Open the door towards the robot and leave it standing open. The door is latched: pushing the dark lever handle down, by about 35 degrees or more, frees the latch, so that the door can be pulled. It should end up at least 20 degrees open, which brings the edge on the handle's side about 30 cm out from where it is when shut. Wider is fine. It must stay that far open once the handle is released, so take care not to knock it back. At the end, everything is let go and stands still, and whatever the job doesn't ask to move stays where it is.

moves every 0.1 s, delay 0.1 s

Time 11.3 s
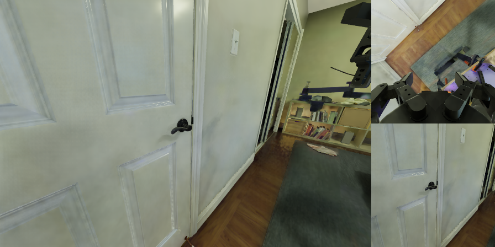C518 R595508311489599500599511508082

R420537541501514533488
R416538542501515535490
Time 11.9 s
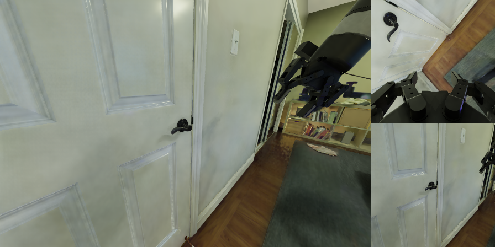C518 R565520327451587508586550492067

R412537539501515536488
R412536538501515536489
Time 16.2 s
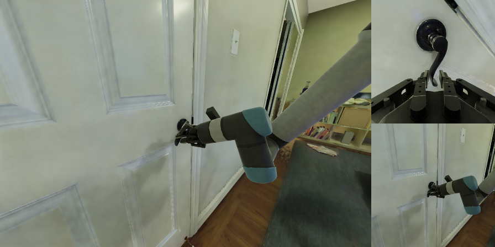C518 R494557361428543555561576521018

R506505499505501494487
R508503495503501496488
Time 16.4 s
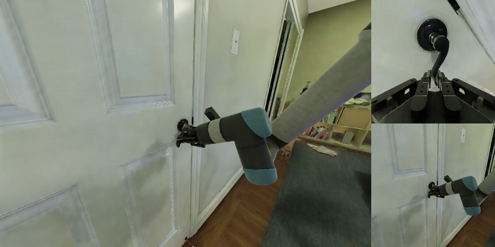C518 R495558361430544556564573524012

R515502485501503499488
R522500476500505500490
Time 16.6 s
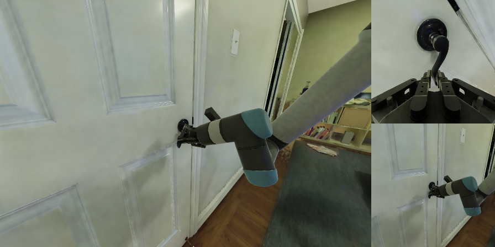C518 R495559360431544557566571525012

R529497462495508505490
R535494452491510509490
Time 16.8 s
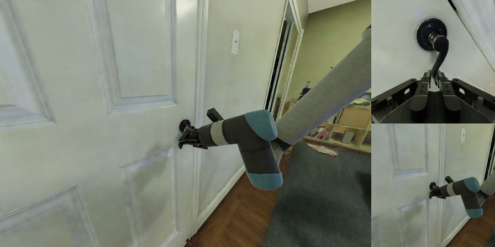C518 R498559358432544558566571524012

R539491441488512513490
R542489433486513516490
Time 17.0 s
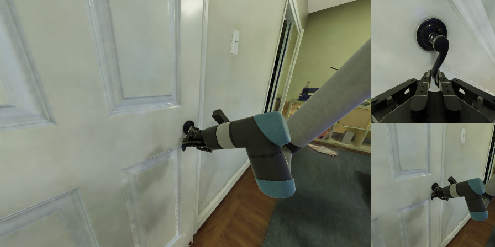C518 R501558352433543560565574519012

R543487427485514520490
R543485423484514522490
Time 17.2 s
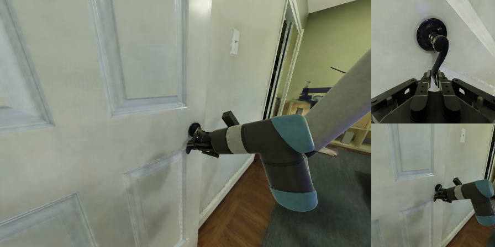C518 R506557345433542561560579511012

R542483421483514524490
R541482420483514526490
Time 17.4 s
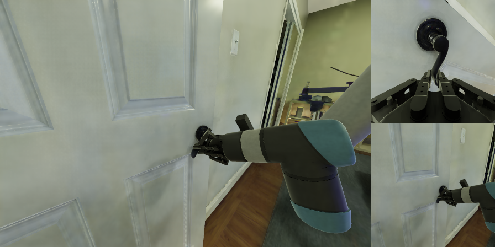C518 R511555336433540562553585502012

R539482419484515527490
R538482419484515527490
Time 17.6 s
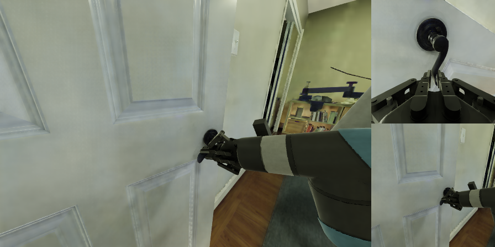C518 R516553326433538564544590493012

R535482422486514526490
R532483424487514525490
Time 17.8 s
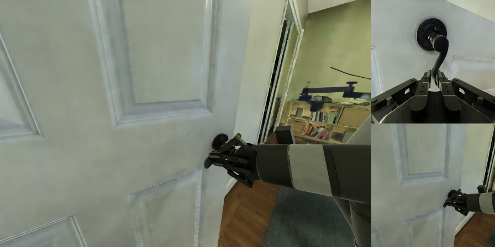C518 R521551316433534566533593485012

R528485433490512522490
R524487440491511520490
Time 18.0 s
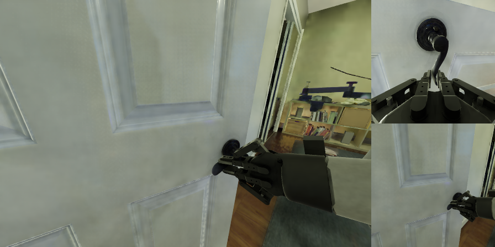C518 R525549307433531568522595478012

R519490453494508516490
R515492464495506512490
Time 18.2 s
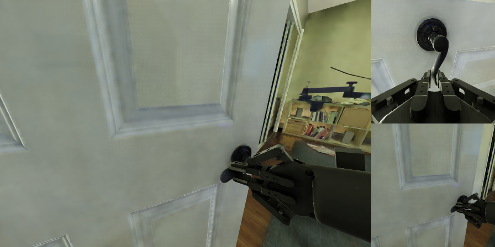C518 R527547299434528570513596474012

R510495477497504508490
R506497487498503505490
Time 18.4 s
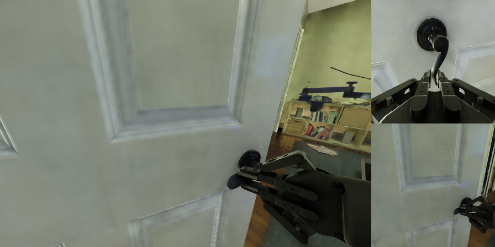C518 R529546294434526571506596471012

R504498494499502502490
R503499498
